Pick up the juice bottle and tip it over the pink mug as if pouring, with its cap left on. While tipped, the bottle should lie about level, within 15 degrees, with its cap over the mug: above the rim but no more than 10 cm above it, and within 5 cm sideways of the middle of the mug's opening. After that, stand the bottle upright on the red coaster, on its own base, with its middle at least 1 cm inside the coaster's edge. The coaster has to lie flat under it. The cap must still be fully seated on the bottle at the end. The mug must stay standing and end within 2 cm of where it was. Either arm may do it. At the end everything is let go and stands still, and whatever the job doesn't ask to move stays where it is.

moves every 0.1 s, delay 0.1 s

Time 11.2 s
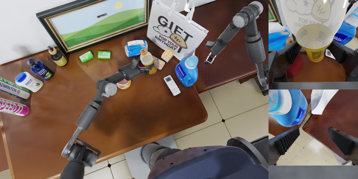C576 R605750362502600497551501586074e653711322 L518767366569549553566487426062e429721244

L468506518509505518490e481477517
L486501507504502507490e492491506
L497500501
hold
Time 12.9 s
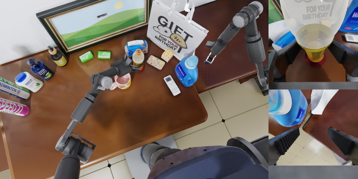C576 R605750362502600497551501586074e653711322 L511775370565553554564500423070e427717248

hold
hold
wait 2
L496496496
L491493492
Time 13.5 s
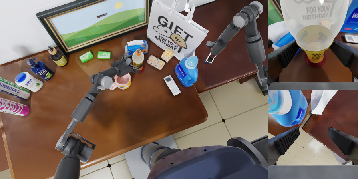C576 R605750362502600497551501586074e653711322 L511774370566553554564499423072e426717247

L483488486
L477483481e477507478
L474482479e476507476
L474482479
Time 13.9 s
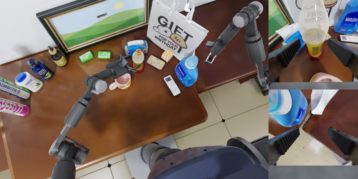C576 R605750362502600497551501586074e653711322 L503766363566552554564499423072e418718241

L479487484
L485492488
L493497494
L497500499
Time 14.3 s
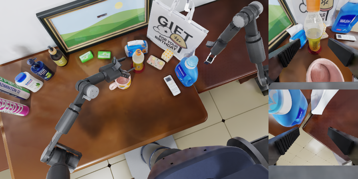C576 R605750362502600497551501586074e653711322 L497762358566552554564500423072e412719236

hold
hold
hold
hold
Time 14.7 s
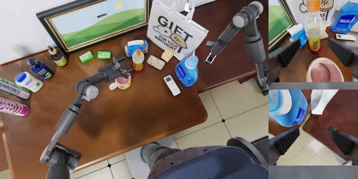C576 R605750362502600497551501586074e653711322 L497762358566552554564500423072e412719236

hold
hold
hold
hold
